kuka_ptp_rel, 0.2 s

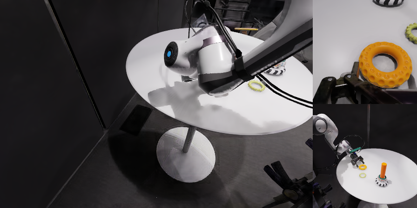R joints 19 55 3 -86 -58 102 -38, 630 35 25, 4 -86 -52, -100 -5 1, 88. Camera 285 530 415, 62 -30 -73, -43 -90 1

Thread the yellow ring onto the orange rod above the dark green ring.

PTP_REL {A1 -0.14, A2 -0.01, A3 -0.12, A4 -0.24, A5 -0.12, A6 0.30, A7 0.08}
